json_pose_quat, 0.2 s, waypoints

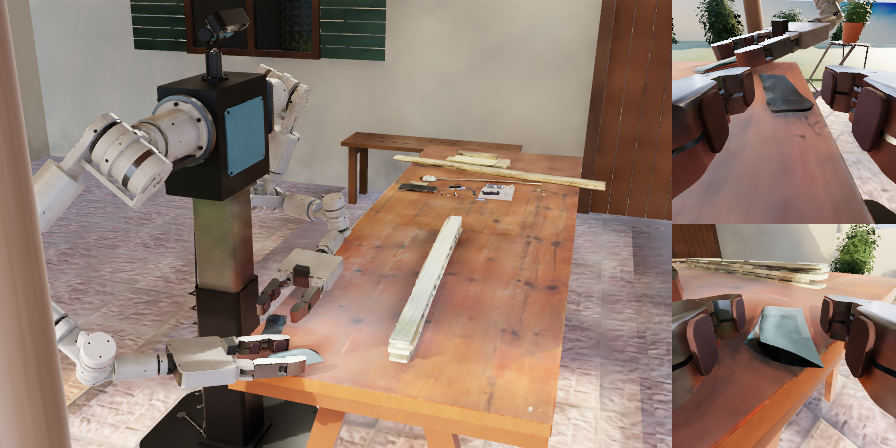R 342 -317 24, 71 69 -15, 69 -72 -3, 93. L 226 -145 31, -3 -99 -15, -100 3 1, 84. Camera 945 -1676 888, -32 88 -34, 94 34 0
{"right": {"position": [0.342, -0.317, 0.024], "rotation": [0.254, -0.707, -0.271, -0.601], "gripper": 0.093}, "left": {"position": [0.226, -0.145, 0.031], "rotation": [0.468, 0.531, -0.542, 0.452], "gripper": 0.084}}

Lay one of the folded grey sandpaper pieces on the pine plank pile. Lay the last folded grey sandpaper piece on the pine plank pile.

{"right": {"position": [0.342, -0.317, 0.023], "rotation": [0.253, -0.707, -0.270, -0.602]}, "left": {"position": [0.225, -0.146, 0.028], "rotation": [0.469, 0.532, -0.543, 0.449], "gripper": 0.081}}
